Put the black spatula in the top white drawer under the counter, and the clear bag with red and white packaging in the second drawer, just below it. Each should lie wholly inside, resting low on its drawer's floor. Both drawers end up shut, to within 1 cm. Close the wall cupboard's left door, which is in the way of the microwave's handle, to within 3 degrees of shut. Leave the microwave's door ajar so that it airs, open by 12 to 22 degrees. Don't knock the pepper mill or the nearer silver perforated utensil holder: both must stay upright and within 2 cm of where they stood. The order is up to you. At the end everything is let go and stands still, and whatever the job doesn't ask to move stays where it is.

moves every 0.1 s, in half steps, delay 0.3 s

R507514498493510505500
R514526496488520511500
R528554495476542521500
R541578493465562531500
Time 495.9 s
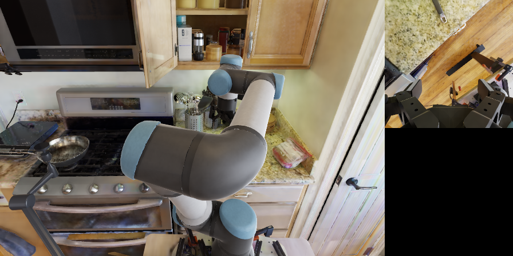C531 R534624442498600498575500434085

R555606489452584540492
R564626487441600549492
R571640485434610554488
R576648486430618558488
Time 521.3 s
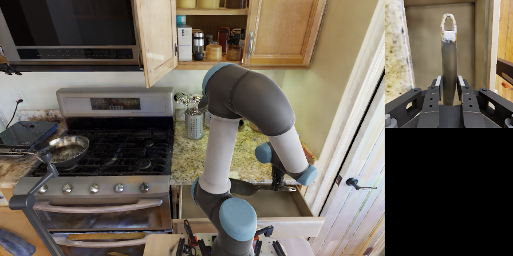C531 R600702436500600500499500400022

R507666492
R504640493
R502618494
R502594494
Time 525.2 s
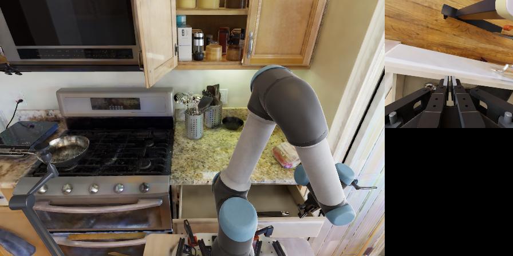C531 R622710404479596516403482482003

R505598494503512503500
R501570508506506502500
R497546519506504502499
R496528526507504504499
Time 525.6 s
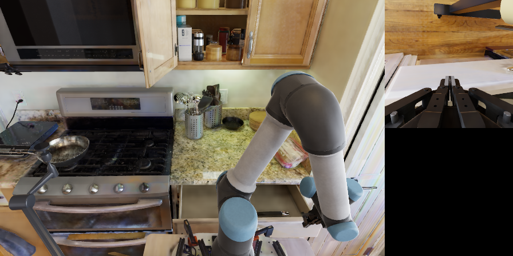C531 R625721400478596520402479497001

R496516531509504505499
R498508538510504506499
R499504544512504508499
R498502551515506510499
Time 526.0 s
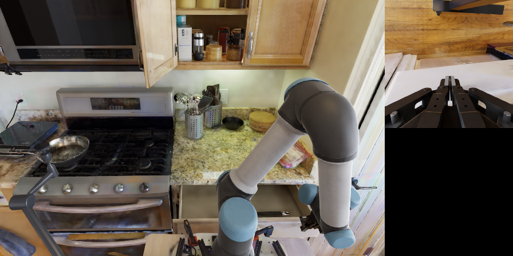C531 R625726402478595523403477499001

R497502558516506512499
R496502571519508514499
R495502581522510517499
R496502592525510520499
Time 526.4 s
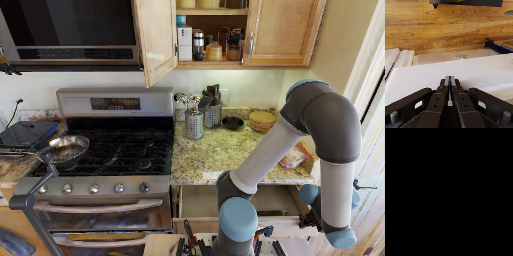C531 R625727407475593528403474500001

R495502602528512522499
R496502614531514525499
R495502624533516526499
R496500629534516527499
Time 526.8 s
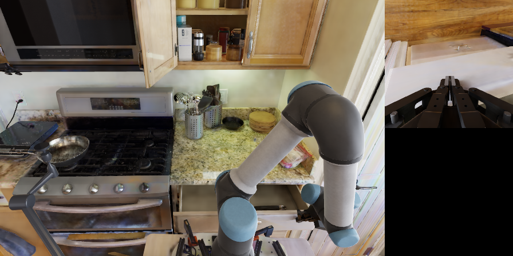C531 R624727416470588537406467501001

R496500635537516527499
R495500636539516529499
R496500638539516529499
R496500632536516529499
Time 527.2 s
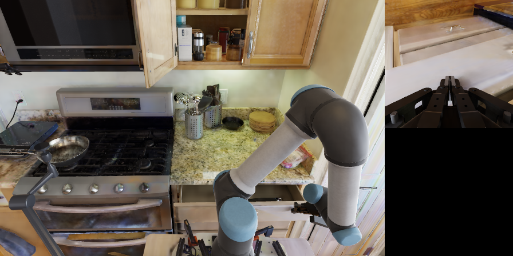C531 R624727431464578551410457502001

R496500626534516527499
R497500606527512521499
R497500588519508514499
R497500561511504509499
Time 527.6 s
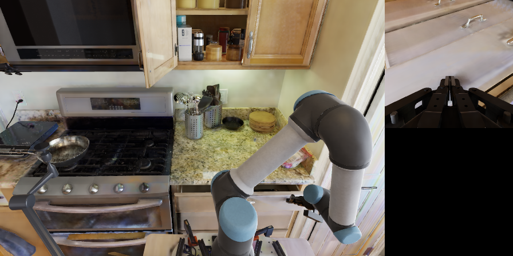C531 R624728446459565565416446501001

R498500538506502505499
R497500521
R497500513
R498500509
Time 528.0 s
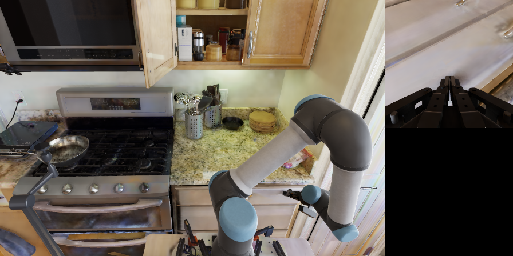C531 R624728456458557571419441499001

R498500506
R498500506
hold
hold
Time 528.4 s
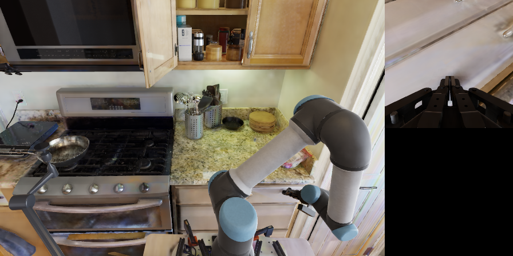C531 R624728457458556571419441499001

hold
hold
hold
hold
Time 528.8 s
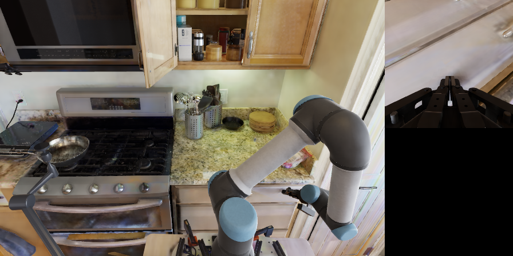C531 R623727457458556571419441499001

R481510491498498511499
R462520485493494523499
R423544472486486549514
R391564460482480572506
R365602456479472588516
R350630453478468598516
R353662459481464595518
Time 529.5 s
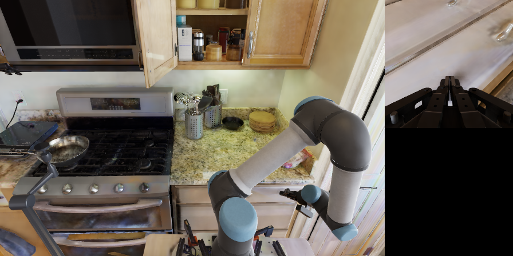C531 R617731455449553568428431499001

R362684464483462589519
R370698469487462582525
R376706471488462577522
R377682485492466564517
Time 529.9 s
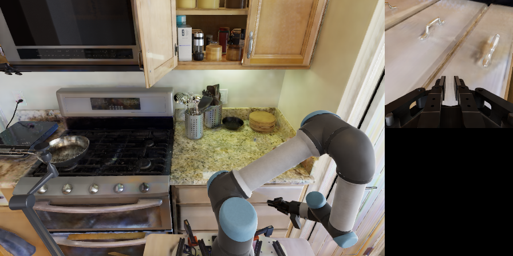C531 R600748451423532555460408498017

R377654498492472554514
R372608518494480537500
R372570534496486523500
R384540539498492514494
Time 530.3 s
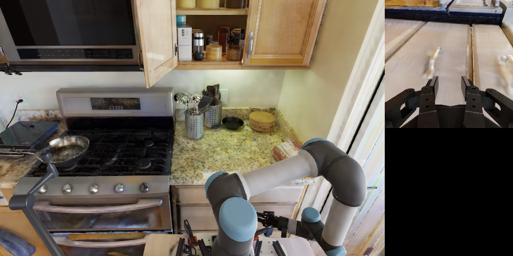C531 R586771448409509542490401499039

R398520541499496507494
R428510530500498503494
R454504519
R475502510
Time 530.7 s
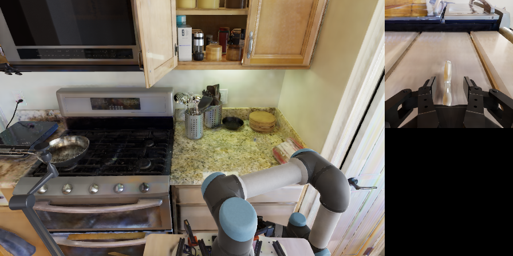C531 R571779452407501536500400500042

R486500504
R493500502
R496498499
hold
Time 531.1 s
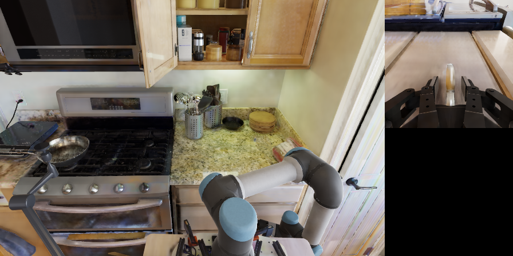C531 R566780455407500536500400500036

hold
hold
hold
hold
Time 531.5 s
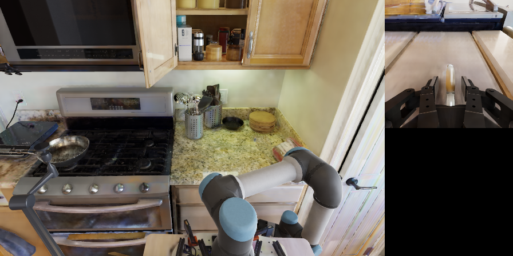C531 R565780455407500536500400500036

hold
R503500503500500500485
R505500504500500500485
R503500503500500500480
R504500501500500500480
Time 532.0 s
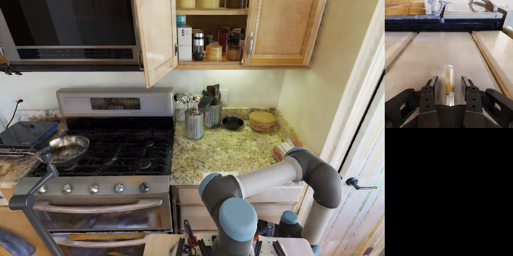C531 R565780455407500536500400500036

R503500500500500500485
R501500498500500500490
R501500498500500500482
R503500497500500500484
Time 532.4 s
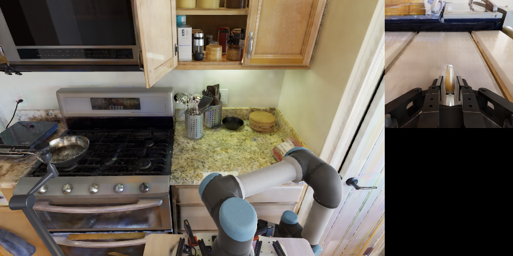C531 R565780455407500536500400500018

R502500486500500500487
R503500476500500500487
R503502460500500500487
R502500449
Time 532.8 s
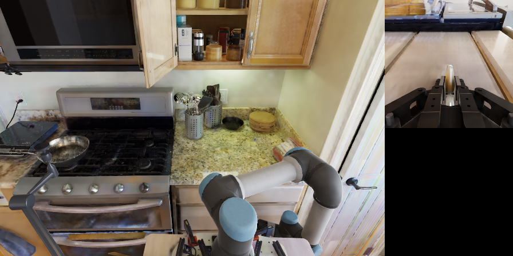C531 R565780454407500536500400500014

R502500438
R502500430
R502500425
R503500423
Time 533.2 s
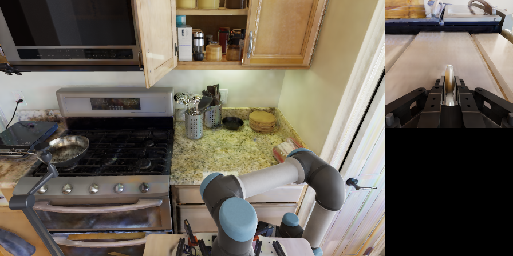C531 R565780450407500536500400500014

R502500422
R502500422
R502500425
R502500430
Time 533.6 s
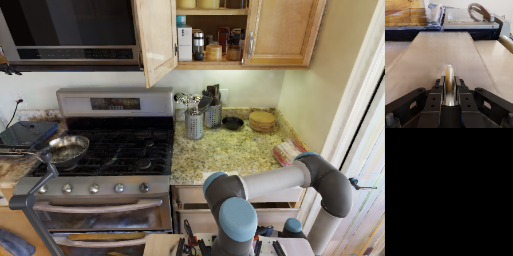C531 R565780441407500536500400500014

R502500449
R502500464
R502500480
R502500489
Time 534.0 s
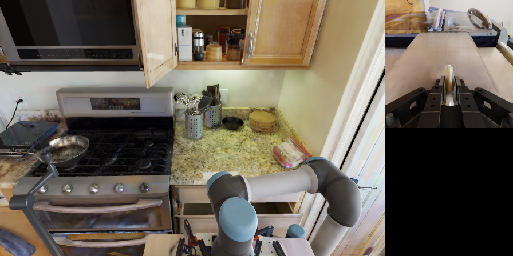C531 R565780432407500536500400500014

R502500494
hold
hold
hold
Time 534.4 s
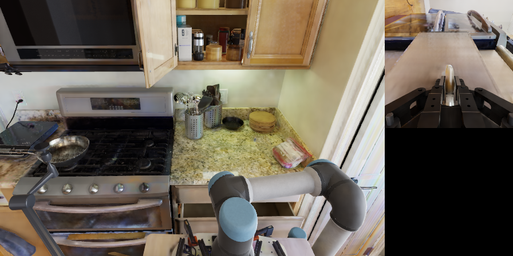C531 R565780430407500536500400500014

hold
R503500500500502500522
R504500498500502500522
R524500491500502500522
R543500484500502500522
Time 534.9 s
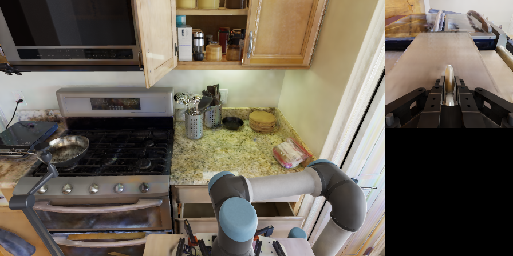C531 R565780430407500536500400500014

R562484477498496490514
R578468472497490479500
R581426475491474452492
R579390476487462427492
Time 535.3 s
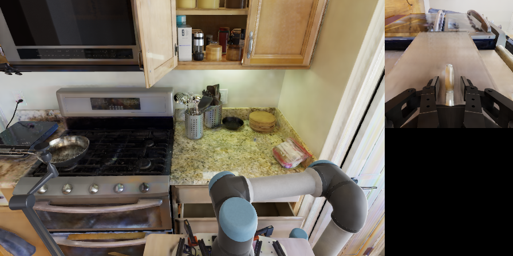C531 R568780429407500536500400500035

R580356485482452405488
R582336492481446391489
R602344517485456386486
R620360539491466389488
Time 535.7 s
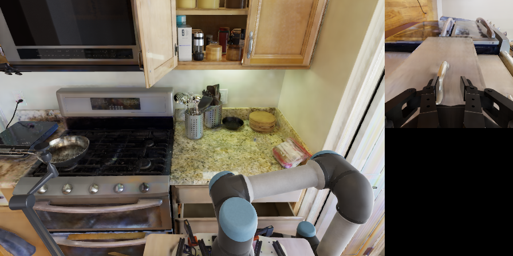C531 R578771426405521525479402503029

R649394572503486396485
R671422599513500403487
R680444613520510414486
R682458620524516420488
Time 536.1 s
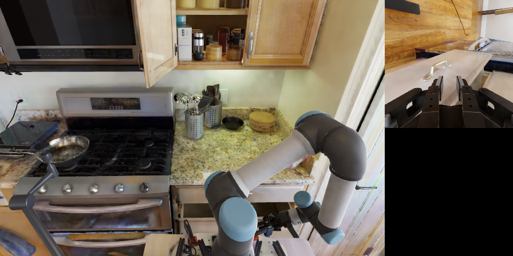C531 R591753428422563507437422500017

R659480607523516435490
R635500592521514446492
R598538564517510462500
R567574542511506475500
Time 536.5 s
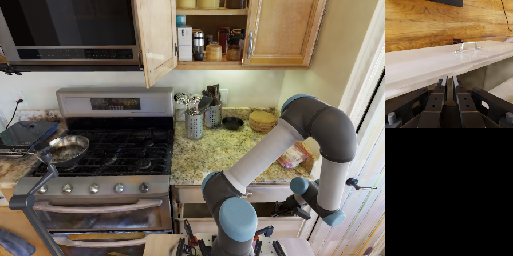C531 R612747441449585515414449498004

R538584520506502484500
R522586506502500491500
R511564494498498496500
R505544486494498498499
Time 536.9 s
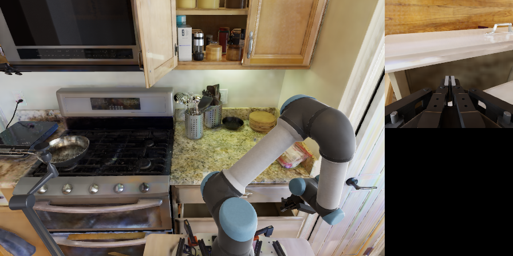C531 R623752448464590523407463499001

R504526480493498499499
R504516474490498499499
R505508473490496499499
R505506470490496499499
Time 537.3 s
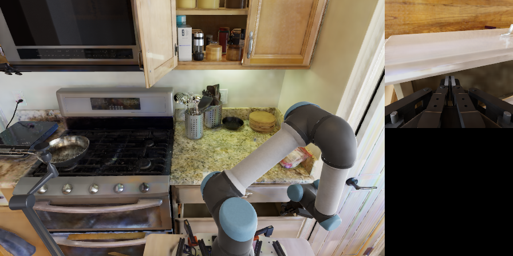C531 R624759447465591522407464499001

R506504466487496499499
R509502460484494500499
R511500451480494498499
R513498442477492499499
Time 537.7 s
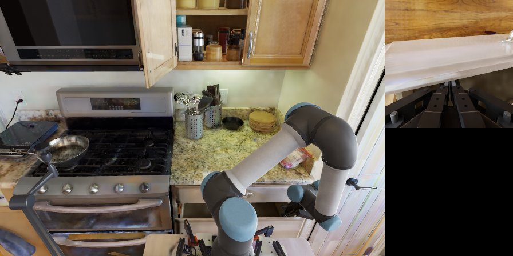C531 R624761444465592517406465499001

R515498431472490499499
R519498421469488499499
R522496411463486500499
R523496403460486500499
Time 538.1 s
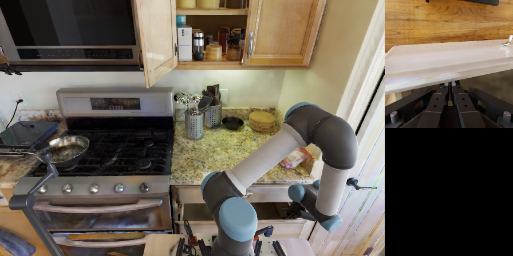C531 R625761438464593508407464499001

R526496395459484498499
R527494391456484499499
R526494398459484498499
R522494405462486498499
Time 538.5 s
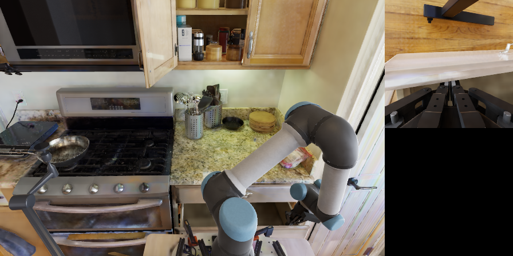C531 R626761427464593492407464499001

R518496431472490499499
R511498454482494500499
R508500473490496499499
R505500486
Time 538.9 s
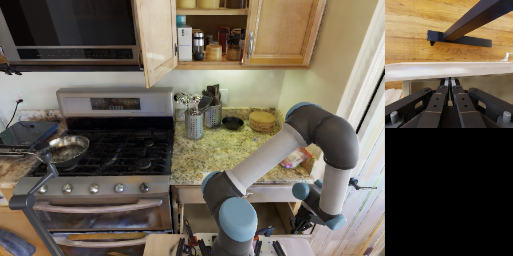C531 R629760416465590475407464499001

R504502493
R504502495
R503502497
hold
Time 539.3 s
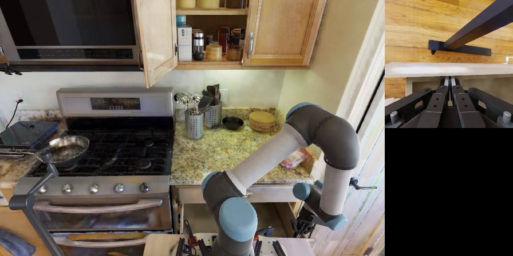C531 R630760413466589470407464499001

hold
hold
hold
R498480509
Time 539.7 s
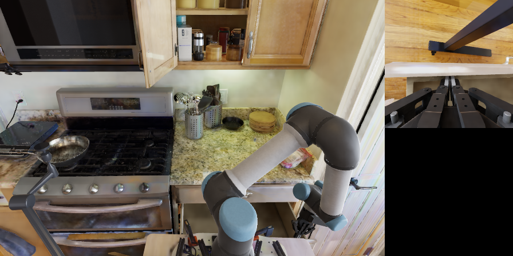C531 R630760412466589470407464499001

R495460517
R492416536
R486378552503502500499
R478336568515506498514
R467306580527508494505
R459284586538512490511
R453272590545514489511
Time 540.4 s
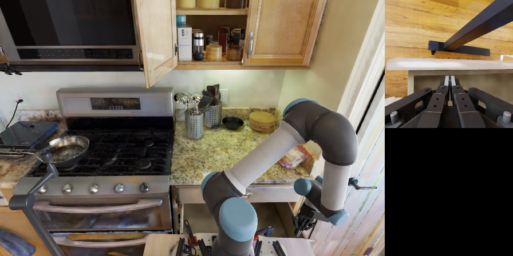C531 R630750416466589471407464499001

R457270598557526489510
R462272607567536490511
R481294619582554495528
R500316625592568501526
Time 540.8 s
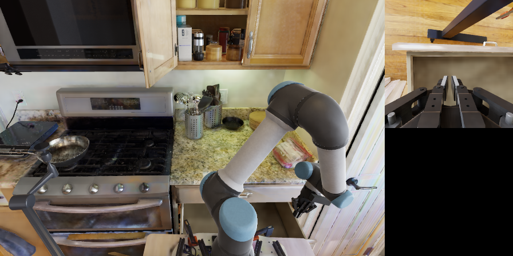C531 R626725426469594487405468499010

R523354629603584507536
R543382630609594513534
R557406627610600517538
R563420622610600520530
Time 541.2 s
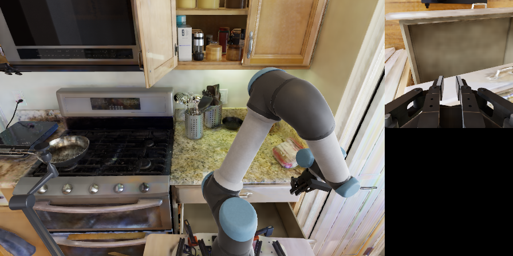C531 R625702440472592526406469511030

R558432607600590519529
R550442592590580518523
R535452573573564516519
R525460559562552514515
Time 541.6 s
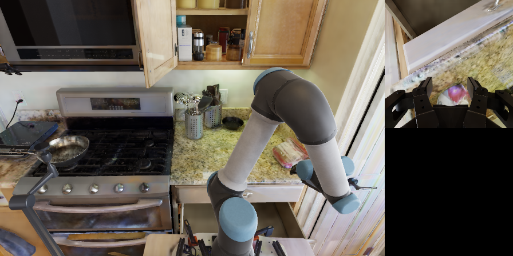C531 R633692456490568572417454532064

R514470547549540511510
R508476536539530510508
R499484526526518507500
R495490517516510506500
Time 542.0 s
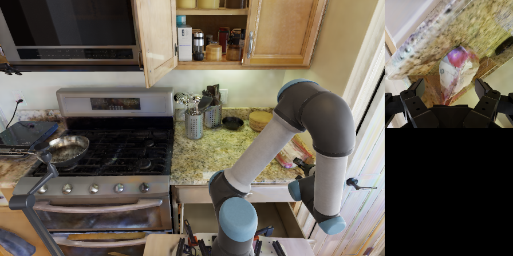C531 R639687464509544589429440537081

R494494510509504502500
R493496508
R493498508
R495498506
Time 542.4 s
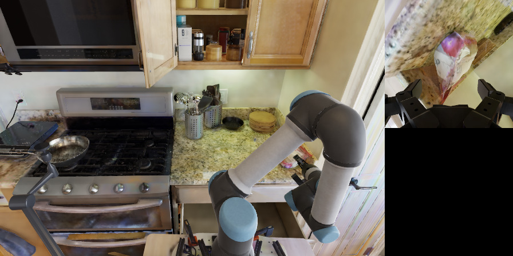C531 R640685467515535592434434536085

R495498506
R496498505
hold
hold
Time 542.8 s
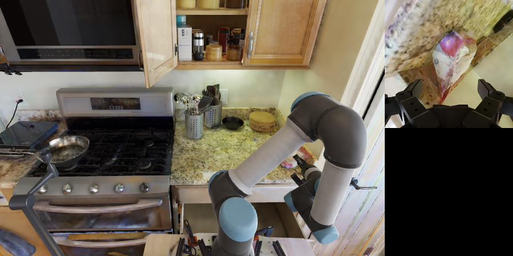C531 R639685467515535593434434536085

hold
hold
hold
R504506517
